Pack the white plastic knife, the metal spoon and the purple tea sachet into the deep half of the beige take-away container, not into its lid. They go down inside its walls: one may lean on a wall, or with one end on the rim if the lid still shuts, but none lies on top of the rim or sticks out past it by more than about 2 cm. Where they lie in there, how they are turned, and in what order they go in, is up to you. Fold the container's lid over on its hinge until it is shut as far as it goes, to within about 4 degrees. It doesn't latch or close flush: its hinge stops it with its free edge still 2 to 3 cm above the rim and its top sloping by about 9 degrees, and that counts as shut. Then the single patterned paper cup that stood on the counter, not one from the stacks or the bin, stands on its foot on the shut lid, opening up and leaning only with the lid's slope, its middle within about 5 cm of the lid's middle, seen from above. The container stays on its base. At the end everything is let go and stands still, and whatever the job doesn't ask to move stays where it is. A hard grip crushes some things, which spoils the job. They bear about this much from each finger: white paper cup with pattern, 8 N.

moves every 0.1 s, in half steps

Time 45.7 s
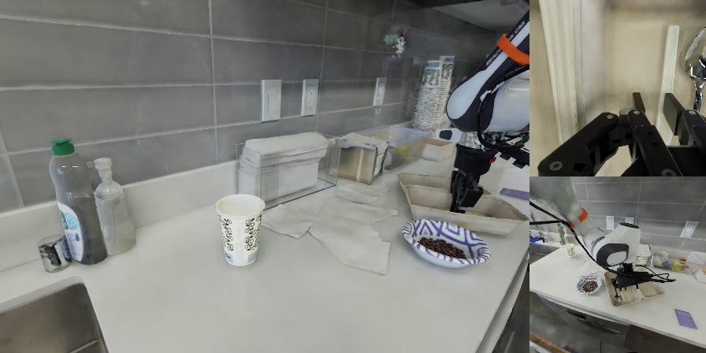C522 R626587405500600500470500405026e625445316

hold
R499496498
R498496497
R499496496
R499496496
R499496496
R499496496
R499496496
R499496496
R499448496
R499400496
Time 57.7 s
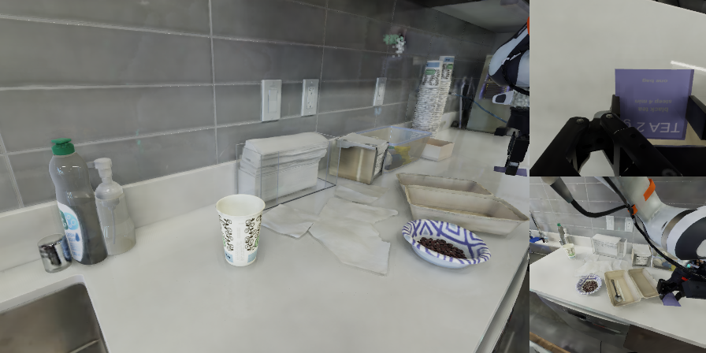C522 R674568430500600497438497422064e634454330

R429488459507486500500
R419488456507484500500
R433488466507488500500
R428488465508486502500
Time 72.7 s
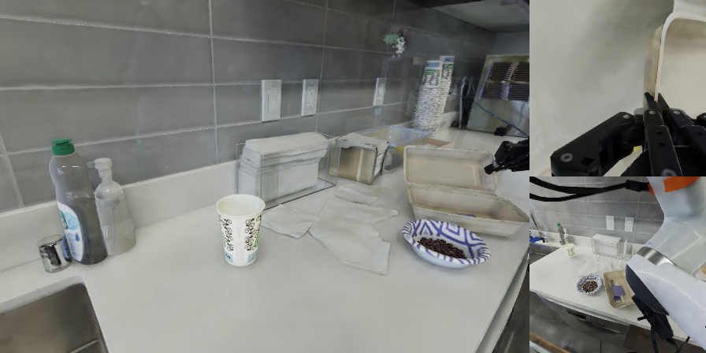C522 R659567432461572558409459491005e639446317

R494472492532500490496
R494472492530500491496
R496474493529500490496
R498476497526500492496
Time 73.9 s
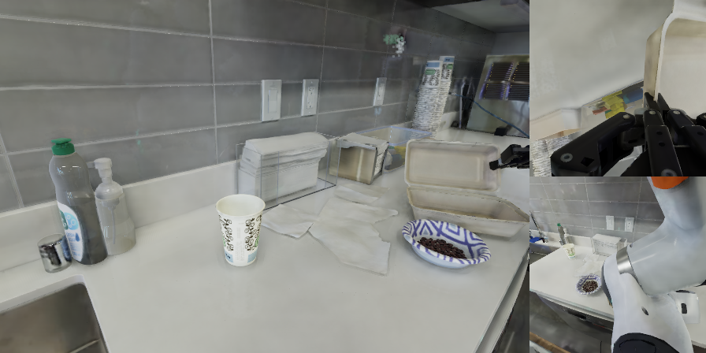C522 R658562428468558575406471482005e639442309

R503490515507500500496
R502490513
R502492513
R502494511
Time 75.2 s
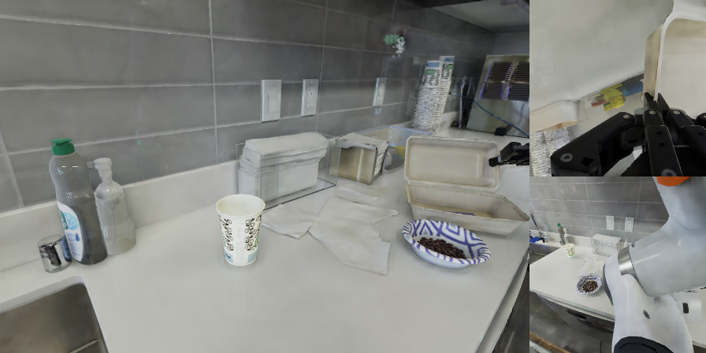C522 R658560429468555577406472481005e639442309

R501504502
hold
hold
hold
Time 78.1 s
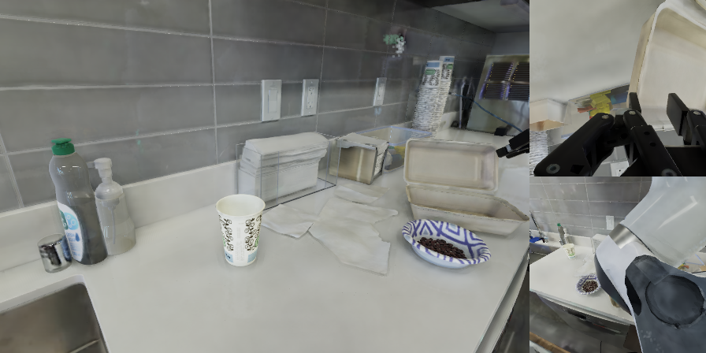C522 R659552425466567566407486466033e639440300

R472452502489468459500
R476460507488468457500
R478464510488468457500
R475468517491468458500
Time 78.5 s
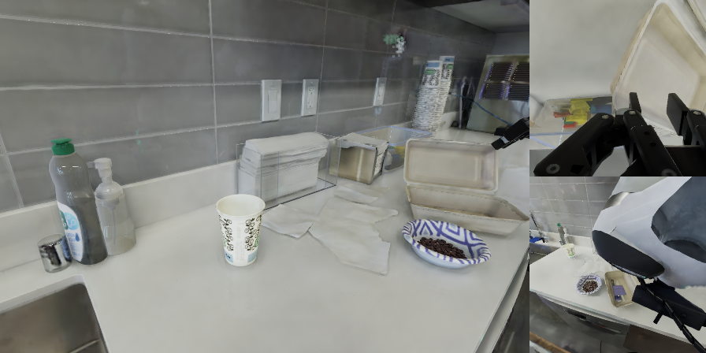C522 R655547426470579554414502450033e638439297

R473468521491466458500
R468472524491466458500
R466474528491466458500
R460478534490466461500
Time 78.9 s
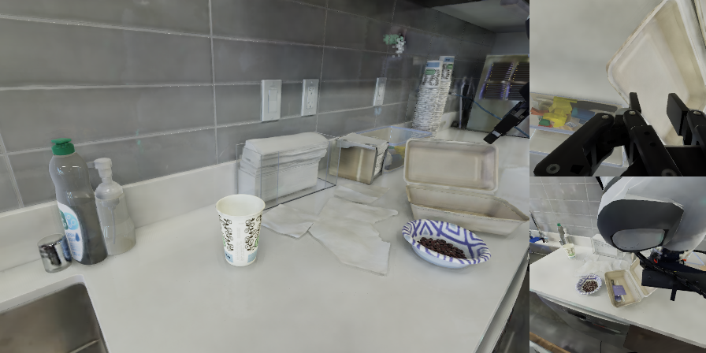C522 R650543429480588544427516434033e636439298

R456484539489466462500
R453492541486466461500
R453496544487466463500
R464498536489476473500
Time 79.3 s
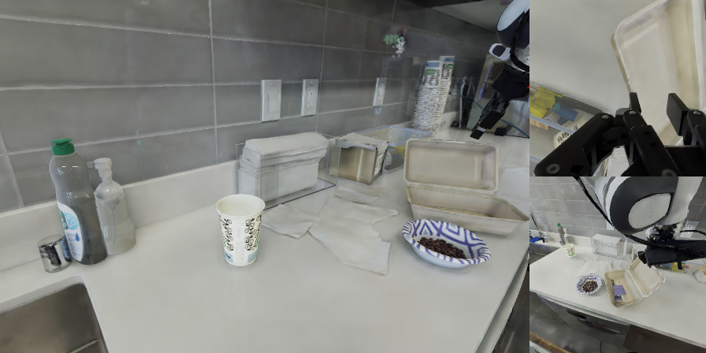C522 R643542434492593536444525421033e635440301

R469498533490478475500
R476498528490478478500
R477496527490478478500
R480494521493484486500
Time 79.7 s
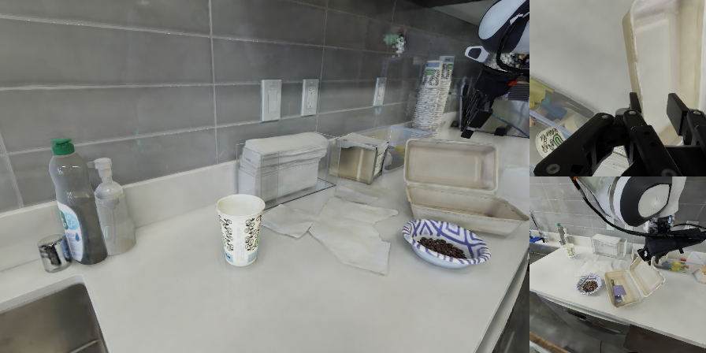C522 R640542437499595531456528415033e633441306

R482494520494486487500
R482496517494488487500
R482494517493488486500
R480494516493488486500
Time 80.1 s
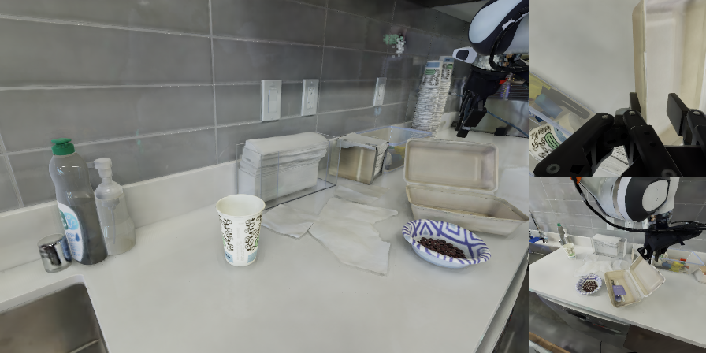C522 R638542439505596529464528411033e632442308

R478494517494488487500
R481494515495488489500
R486494512497492492500
R490494507498496497500
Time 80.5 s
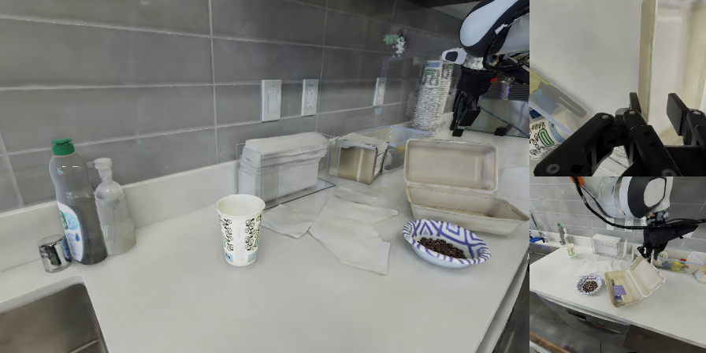C522 R636542441509596527470529409033e631443311

R493494504
R494494502
R496494501
R496494501
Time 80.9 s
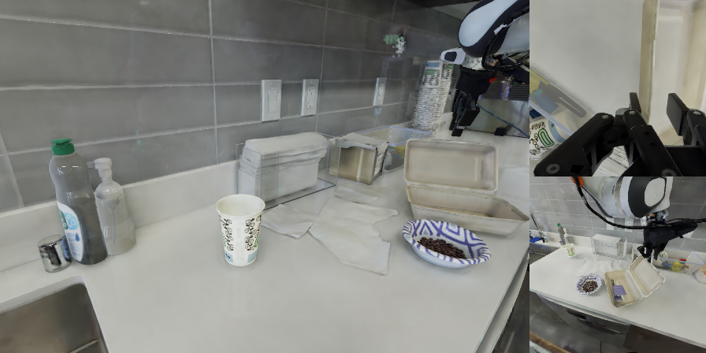C522 R636542442509596527470528409033e631443311

R496494501
R496496501
hold
hold
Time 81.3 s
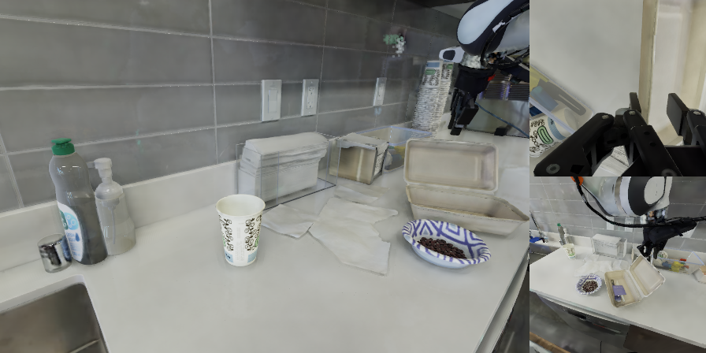C522 R635541442509596527471528409033e631443311

hold
hold
hold
hold
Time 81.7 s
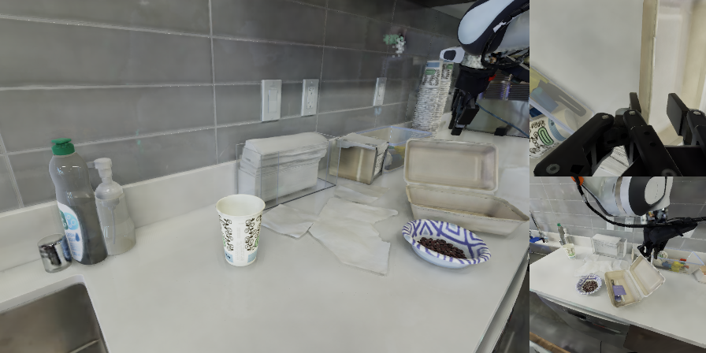C522 R635541442509596527470528409033e631443311

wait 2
R505526504503500498500
R509544506508502497500
R512550507509502496500
R510552508509500499500
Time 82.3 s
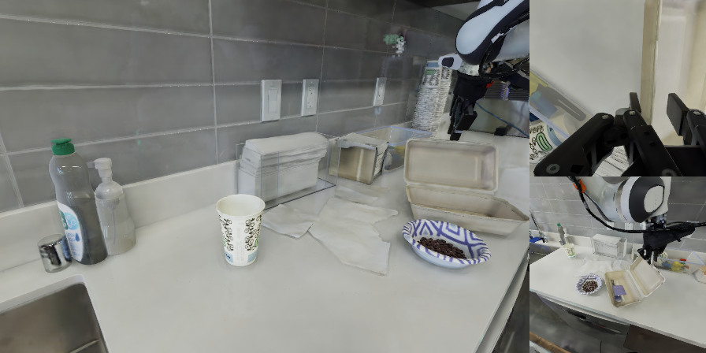C522 R636545442510596527470529409033e631444313

R507546507507500500500
R506530505507500500500
R503520505
R503514505
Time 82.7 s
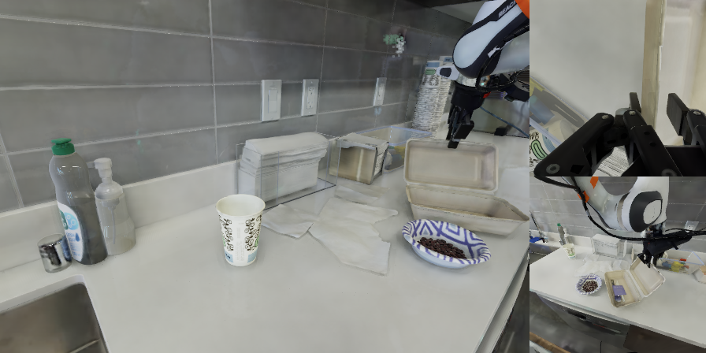C522 R637551443510595528470530409033e631445316

R502510503
R504508502
R503506501
R503504501
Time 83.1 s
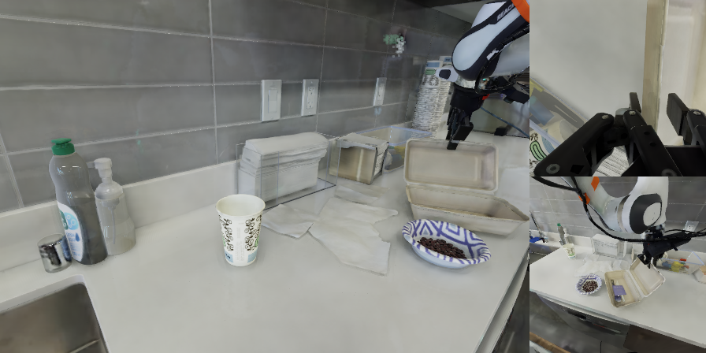C522 R637552444510595528470530409033e631445316

R503504501
R503504501
R503504501504500499468
R503504498503500501468
R503502498502500499471
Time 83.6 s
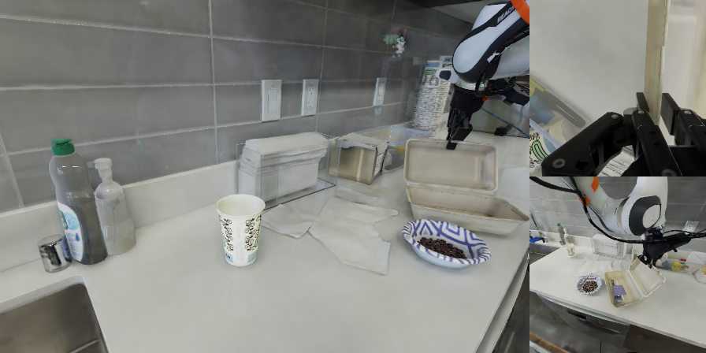C522 R637553444510595530470531410015e631445316

R502500499502500499480
R497488495503498498490
R493476493508498497500
R489474488511498498500
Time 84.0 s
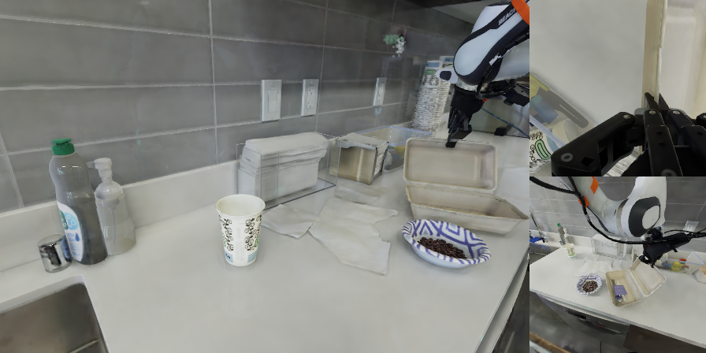C522 R637552445511594532471534411004e631445316

R487472480512498497500
R488478479508498497496
R492484481
R496488483
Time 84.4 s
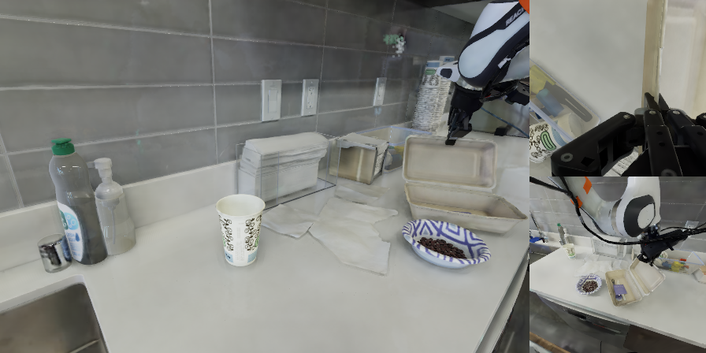C522 R636550444512592536472538412004e631444313

R499490488
R499490491
R497490492
R497492492
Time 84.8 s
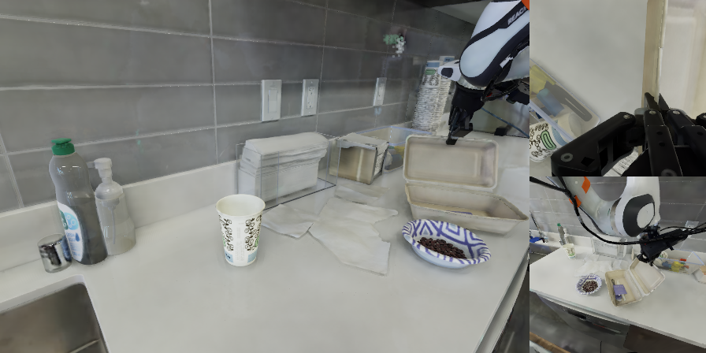C522 R636550443512592536472538412004e631443312

R497494492
R498496494
hold
hold
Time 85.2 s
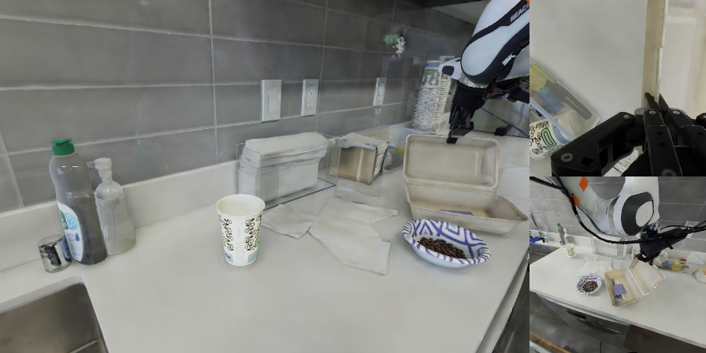C522 R635549442512592537472539412004e631443311

hold
hold
R498498494506502498496
R495492486512502497496
R491486477520500494496
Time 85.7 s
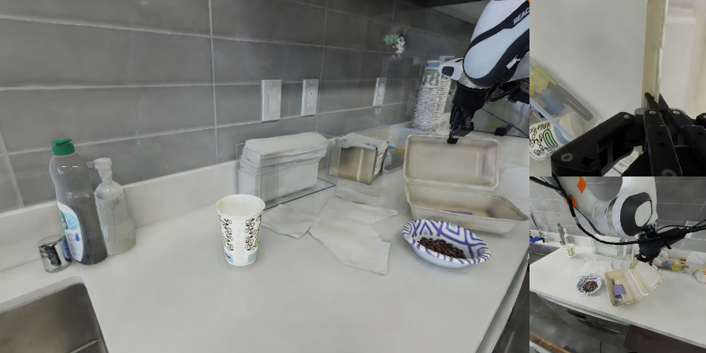C522 R635549442514591539472541413004e631442310

R489478469529498493496
R487476463532498493496
R486476459533498495496
R485480457528498495496
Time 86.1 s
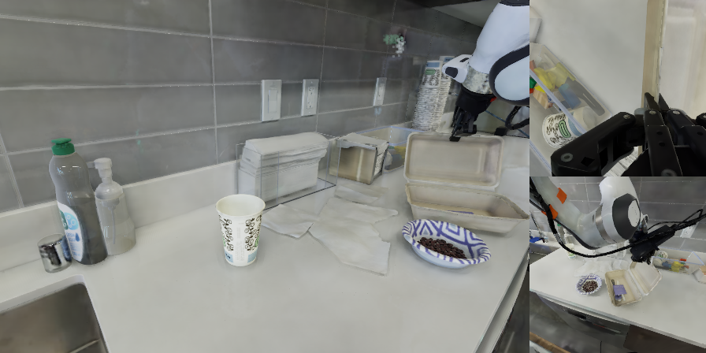C522 R634546437519583552475556421004e633440303

R486482459527498496496
R488484465523498499496
R490484468523498499496
R493486471522500497496
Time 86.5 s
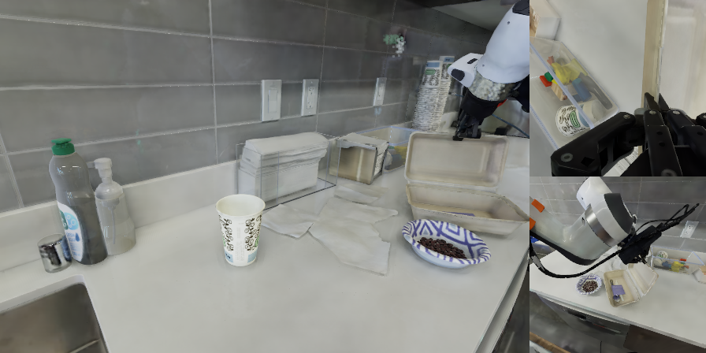C522 R632544432522575562478566428004e634439297

R491488472522500497496
R488490472522498497496
R488490472522498497496
R489492469524500496496
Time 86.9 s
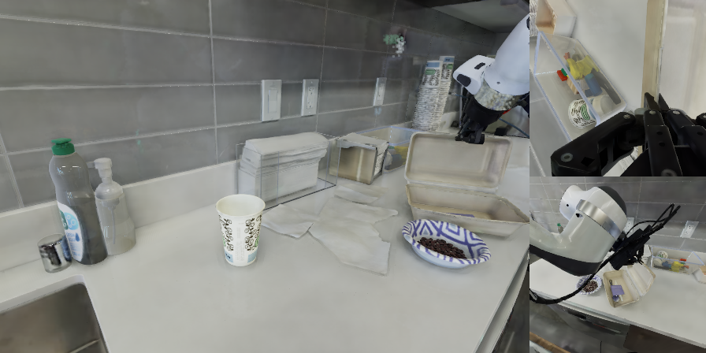C522 R631543428523568570480573435004e635438294

R490492468527500494496
R491492465530502491496
R487492463532502490496
R484492462532502490496
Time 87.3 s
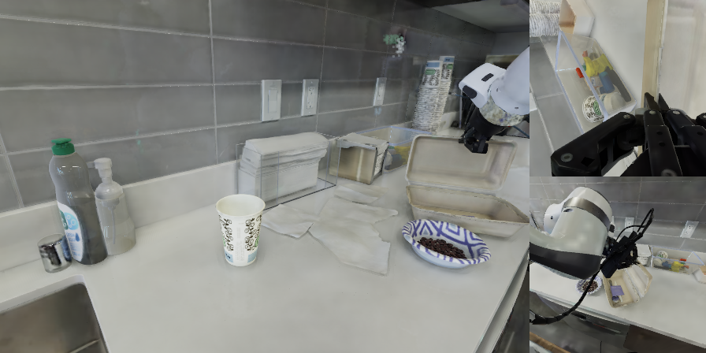C522 R630543423525555580484583447004e634437288

R483492464530502491496
R489492473520502494496
R493494478515500494496
R495494482514500495496
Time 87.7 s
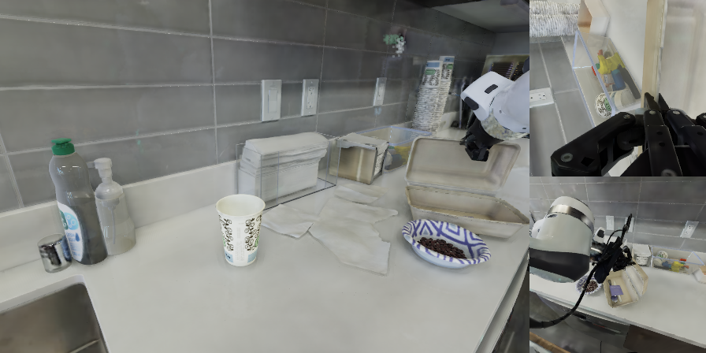C522 R628543419527546584486589456004e634437284

R495494486514500495496
R495496489509500496496
R497496495507500496496
R497496499
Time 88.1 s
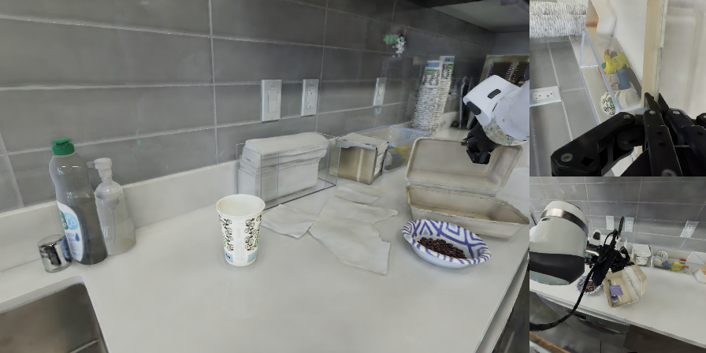C522 R628543417528542586487591460004e634437282

R499496506
R501498509
R502498513
R504500517
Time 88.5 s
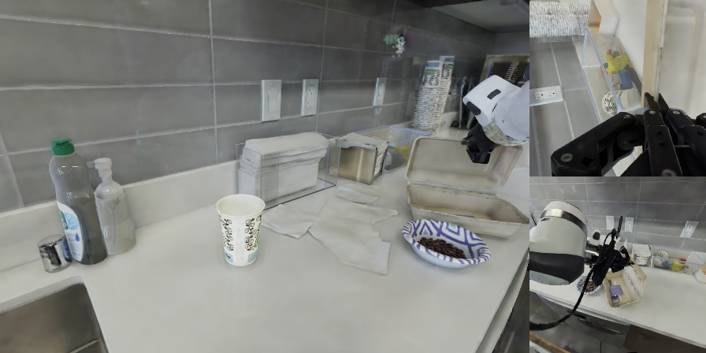C522 R628542417528541587487591461004e634437282

R505500518
R505502521
R505502521500500500540
R503504519500500500540
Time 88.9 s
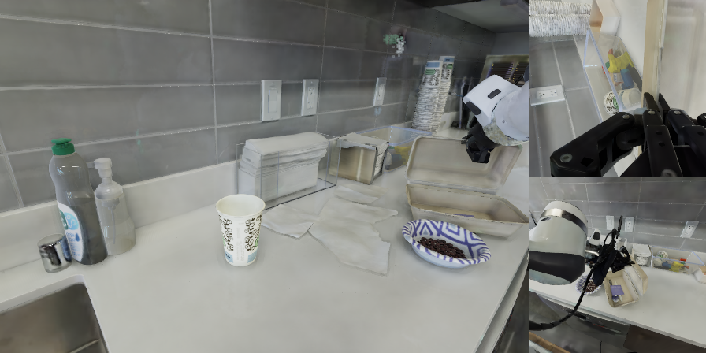C522 R628542417528540587488592462010e634437282

R505504518499502498540
R505506518497502499540
R505506518497502499540
R506508515497502499540
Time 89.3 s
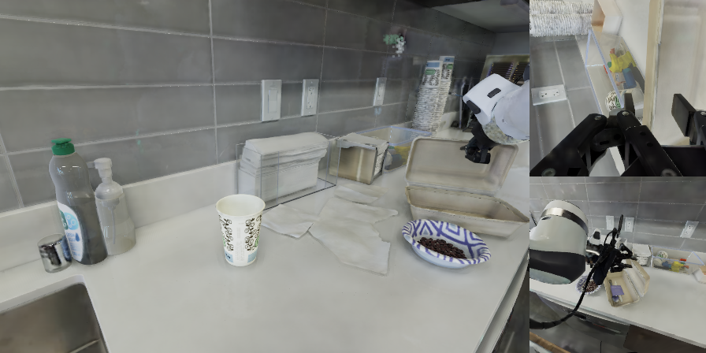C522 R628541418528540588487592463046e634437283

R505510514497502499540
R504510509497500499538
R502508506497500499529
R501504502497500499520
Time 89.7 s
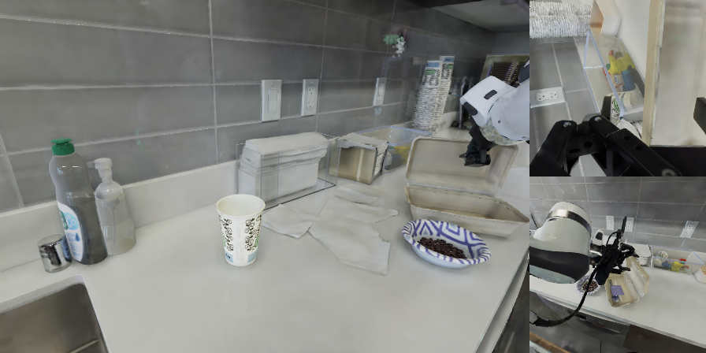C522 R628543420528540587488592462082e634437285

R500500500499500498511
hold
R498498497
R498498497
R498498497
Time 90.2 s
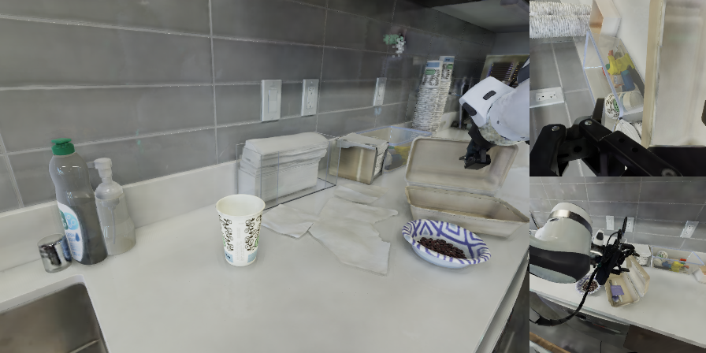C522 R628543420528540587488592462089e633437286

R499498496
R501498497
R502498496
R502498496
